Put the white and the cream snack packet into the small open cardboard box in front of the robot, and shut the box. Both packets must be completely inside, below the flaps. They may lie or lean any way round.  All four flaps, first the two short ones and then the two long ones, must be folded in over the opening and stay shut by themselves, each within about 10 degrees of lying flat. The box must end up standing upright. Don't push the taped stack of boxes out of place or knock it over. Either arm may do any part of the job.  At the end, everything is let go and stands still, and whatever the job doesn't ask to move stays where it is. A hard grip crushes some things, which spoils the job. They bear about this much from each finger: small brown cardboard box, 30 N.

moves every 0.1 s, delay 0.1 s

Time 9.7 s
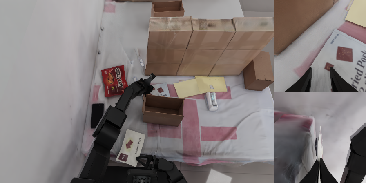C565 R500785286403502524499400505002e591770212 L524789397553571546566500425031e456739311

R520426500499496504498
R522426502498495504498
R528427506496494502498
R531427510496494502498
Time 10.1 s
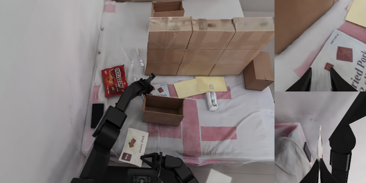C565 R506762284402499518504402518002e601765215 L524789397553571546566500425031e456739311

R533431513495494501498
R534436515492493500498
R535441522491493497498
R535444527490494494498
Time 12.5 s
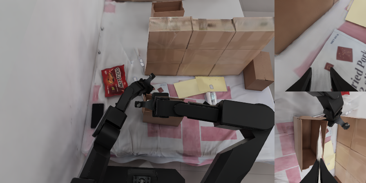C565 R523719339494589546506454589002e602661303 L524789397553571546566500425031e456739311

R501509497501505497498
R497499496
R498498496
R498499496
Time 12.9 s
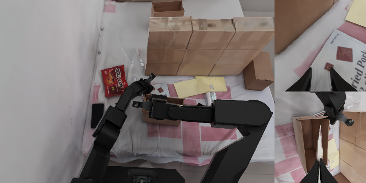C565 R523723339500588547512453588002e598659305 L524789397553571546566500425031e456739311

R498498496
R498498496
R498499497
R499500498
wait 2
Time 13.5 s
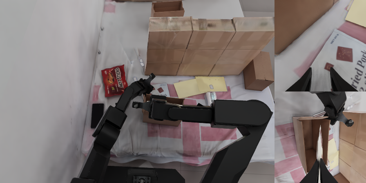C565 R522723339499588547511453588002e598659305 L524789397553571546566500425031e456739311

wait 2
R500504501498500501498 L500504500
R501509503496500501498 L500508500500501501500
R503519509493501501498e496500502 L500515499
R504526514490502501498e494502504 L501518498499502501500
R509534520489503498498 L504512499
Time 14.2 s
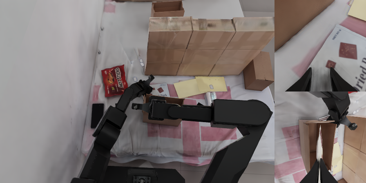C565 R521728338496592540509460591002e597659305 L523794396553571546566500424031e457739312

R505536523489504500498 L502510501
R505546520489504501498 L497510499499498502500
R506550518489503500498 L491510497498496502500
R507548516490503499498 L482507495499492501500
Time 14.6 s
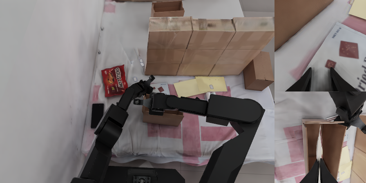C565 R522741343494596527509474596002e594665309 L524795397553571547566501425031e458737312

R506546517491504500498 L472508493498488500500
R505543513492503500498e494533509 L459508489500483499500
R506540511494503499498e495532507 L451506488500480501500
R503531509497503500498 L451506479500480500500e470538461
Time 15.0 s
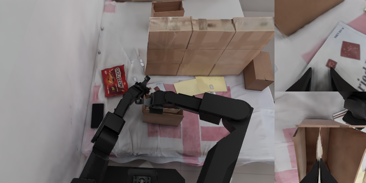C565 R523757347494599515510486599002e591674313 L514796396543571556579500439031e452748304

R501520508499502500498 L454505474500480500500e475533460
R502514506499501500509 L456505467500482501500
R503513505 L462506463499482500500
R504510504500502499514 L465506460499483500500
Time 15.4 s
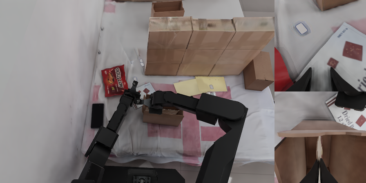C565 R523762349493599512511489599002e590680314 L497796387525571566594499465031e444762289

R503507503500501499512 L466506458499483500500
R502503502500501499507 L468506455499485501500
R502500502 L471506453499486500500
R502489502 L474506452499487500500
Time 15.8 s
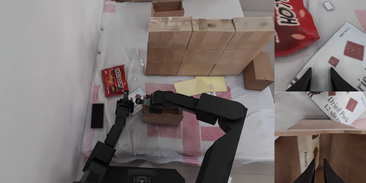C565 R524763349494599512511489599013e590679314 L483796370507570571600499491031e441772270

R501480501 L476506451498488500500
R501467502503499501500 L480506450498490500500
R501460499504498502500 L481506449499491500500
R501463488507495504500e523488488 L485507448498492500500
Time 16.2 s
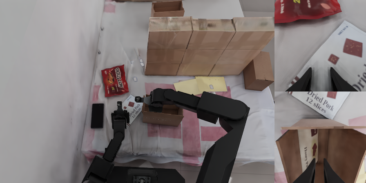C565 R523755349495599513510487599013e591676313 L476796355497570571600499505031e440777256

R506468484510494505500e531493484 L487507447498493500500
R507479473512491506505 L493507447498496500500
R505484467515488506505 L498507446
R504493458513487507506 L505507447497502500500
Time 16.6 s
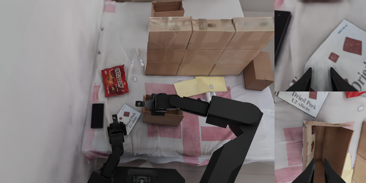C565 R522744342487595528501472596016e599672308 L471796336491570571599498514031e439779238

R505499457513487507500 L511507448497505500500
R506509457511488507504 L520507452498510500500
R506519455509489506500e526534486 L526507455498513501500e494493462
R507527455507490505500e524541487 L531507459497515501500e494493470
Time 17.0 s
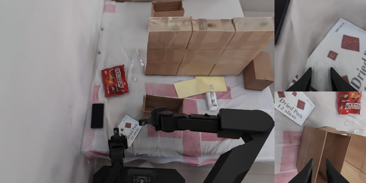C565 R522741329472585546487450585021e609676302 L475796318497570572600498506031e436778222

R506528457507490506500 L536507462497517500500
R506528463508491506506 L534507467497516501500
R508534463505492505506 L527507471497513501500
R508538464504493505505 L520507477497509501500
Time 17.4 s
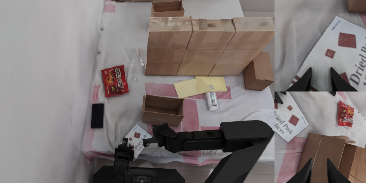C565 R521750316458573554479434573025e615691298 L488796306511570571599499486031e434776214

R509537467505494505500 L514507481498507501500
R509539468505494505500e517545474 L507504487498504501500
R510540469505495505500e517544470 L503501490498502501500
R511542472505496504505 L498491499499500501500
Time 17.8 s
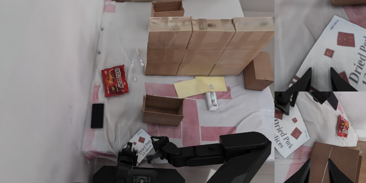C565 R520761304443560557477423559028e619707291 L492795301516570569598499479031e434775212

R511543475506496503505 L495482506501498500500
R511546478507497503500 L489472524506494500540
R512549476507497503500e509537466 L484464538509491500540
R511551476508496503500e507537464 L478462554511489499540
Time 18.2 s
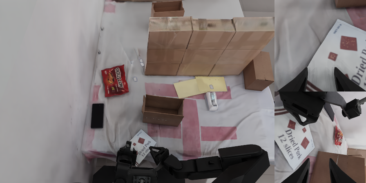C565 R518771293431544557482413545032e621721282 L489791303511571570599501483054e434776215

R512549480509497503500 L475465558512489499522
R508547485513497504500 L470472560510489500520e508507542
R502546483516496506500 L471478559507491500512e507505544
R494546483516494506500e481541480 L472482558506491499510
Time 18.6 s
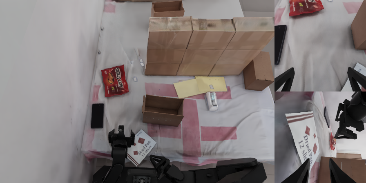C565 R518784286423524559490404526032e620735272 L480778325501560580600502497092e437778229

R491540489517495506500e478539482 L471482557507491500505
R495530499515498504500 L475485550506492500500
R495526501512498502500 L479488543505494499500
R499516501506500501500 L485492531504496499500
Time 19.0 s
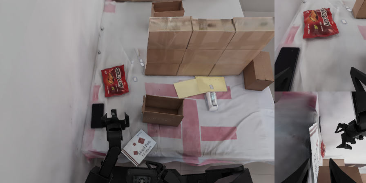C565 R513793282417501556500400503032e613747268 L470771346493553585600500508099e439778245

R502514499 L489495522502496500500
R504508496 L495499511
R504507497 L498499506
R504506497 L500500503
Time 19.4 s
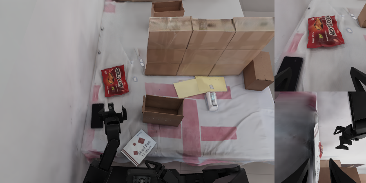C565 R512795283417499556501400499032e610750268 L467769353490550586599500512099e439778251

R504505498 L500500503
R503503499 L500500502
R502502500 L500499502
L501499502
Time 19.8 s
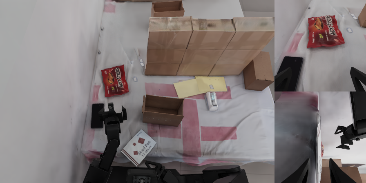C565 R513796282417500556500400500032e610750267 L467770353490550586599500512099e439778251

L501499502
hold
hold
hold
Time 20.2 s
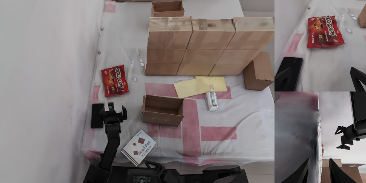C565 R513796282417500556500400500032e610750267 L467769353490550586599499512099e439778251

R496500501501499500500
R493500503
R488500507500498499500
R480498509
R476495511501498502500
R476494512501497502500
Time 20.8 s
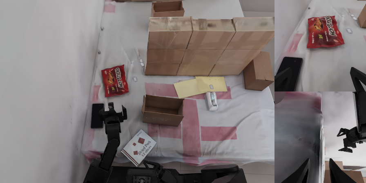C565 R509798283416501554499400500032e608751269 L467769353490550586599499512099e439778251

R482497513
R487498511
R492498507501499500468
R495498506501499500468
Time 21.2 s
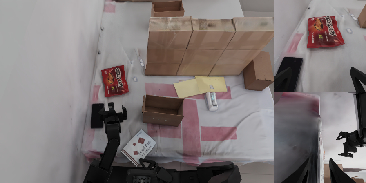C565 R504797285415500553500400500025e605753271 L467769353490550586599499512099e439778251

R497497506500500500482
R497498505
R497497505
R497497505
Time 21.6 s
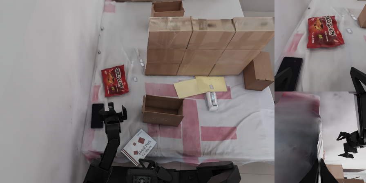C565 R504797286415501552499400500002e604752272 L467769353490550586599499512099e439778251

R497491502499499500497
R497484499497498500498
R500471496491495499497
R502458493486493498498
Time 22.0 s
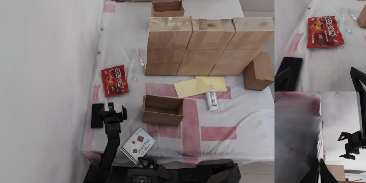C565 R502795287414505551496400504002e606749274 L467769353490550586599499512099e439778251

R510443494481491496498
R510434493477490495498e537444514
R510423493478489493498e535436513
R510420496477491493498
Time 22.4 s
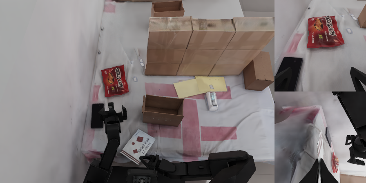C565 R505780285411531535482408536002e615732281 L467769353490550586599499512099e439778251

R511415502483493492498
R512418503486494490498
R513421505489496488498
R514425510493497486498
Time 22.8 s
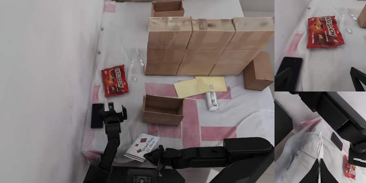C565 R510753285417554512464431563002e623703287 L467769353490550586599499512099e439778251

R513429515497501485498e504426496
R513433519498505484498e499433491
R509438524501509484498
R506443534505514481498
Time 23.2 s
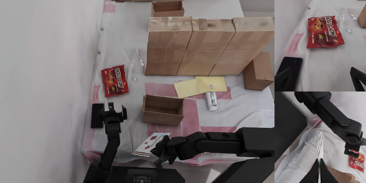C565 R518725289437577507452454574002e622670287 L467769353490550586599499512099e439778251

R502457541505520483498
R501467546507523484498e476459503
R502487548504527487498e476478511
R497498552505528491498
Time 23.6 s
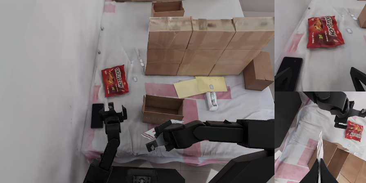C565 R520712303460588525465460585002e615653287 L467769354490550586599499512099e439778251

R499511553503526493498
R500517554502525495498
R502521551501522498498e483516522
R502525545499518500498e487522521
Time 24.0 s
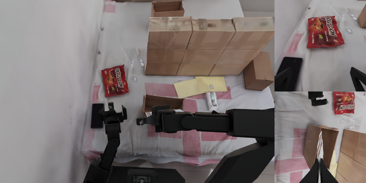C565 R521714324480588542494456590002e606650294 L467769354490550586599499512099e439778251

R502521533498513501498
R502514525499509500498
R502508514500505500498
R501507506
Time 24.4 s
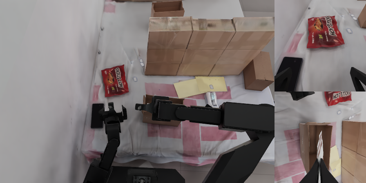C565 R521719335485589544509457590002e603655300 L467769354490550586599499512099e439778251

R501505502
R500505501
R501505501
R501505501
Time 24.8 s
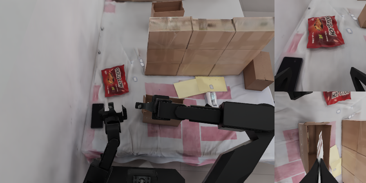C565 R522720336486589544510457590002e603655300 L467769354490550586599499512099e439778251

R500504500
R500501501
hold
hold
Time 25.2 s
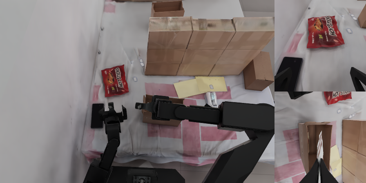C565 R522721336486589544510458590002e602656301 L467769354490550586599499512099e439778251

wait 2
R500503504
R500505508499500500498
R501510514496501500498
R500514518494501500498
R501522521492502500498
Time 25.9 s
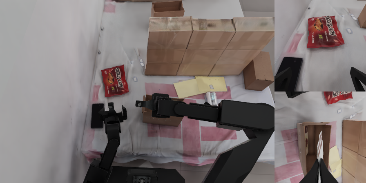C565 R522723340486590541509459591002e602658302 L467769354490550586599499512099e439778251

R502528520489502500498
R503535518488502501498
R503538518489502501498
R504542515489502501498
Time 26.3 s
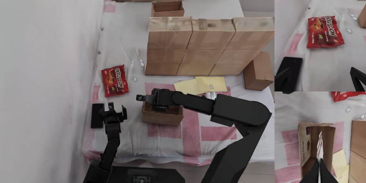C565 R523735347485595529509472596002e598664306 L467769354490550586599499512099e439778251

R502543513490502501498e492533512
R502542511491503500498e492534511
R500540511492502501498
R499530511495501502498
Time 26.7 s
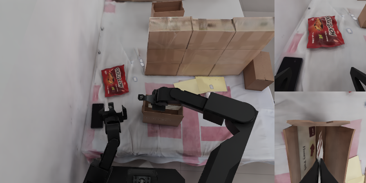C565 R524753350485598515510487599002e595676311 L467769354490550586599499512099e439778251

R500525511497502501498
R503520506
R501516503
R499507501499500500514
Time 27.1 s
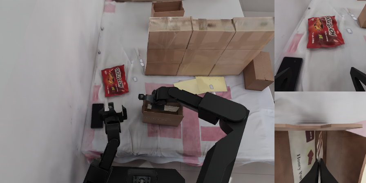C565 R524763354483598511512491599002e592682313 L467769354490550586599499512099e439778251

R499503500499500500506
R499500500499500500509
hold
Re502504500
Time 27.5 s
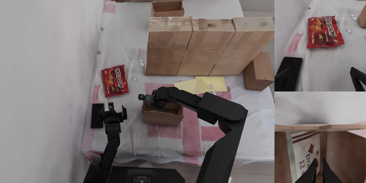C565 R524764354484598511512491599011e592683314 L467769354490550586599499512099e439778251

Re502504499
R497500499
R499497501
R499492501
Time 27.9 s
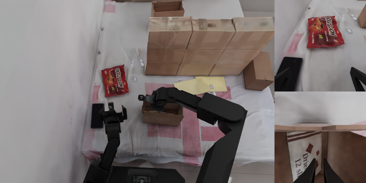C565 R524765353484598509512492599012e592684314 L467769354490550586599499512099e439778251

R500488502
R500476501
R500465501
R490458504504500502500
